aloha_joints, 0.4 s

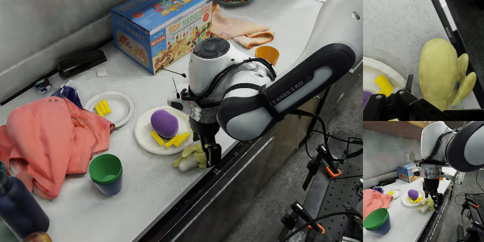R joints -17 5 32 -138 -2 142 -35, 480 130 37, 0 1 -100, -78 63 1, 88. Camera 247 611 802, 34 -55 -77, -86 -52 -1
[-0.304, 0.079, 0.560, -2.401, -0.034, 2.483, -0.605, 0.99]

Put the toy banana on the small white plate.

[-0.297, 0.129, 0.550, -2.396, -0.103, 2.516, -0.543, 1.00]
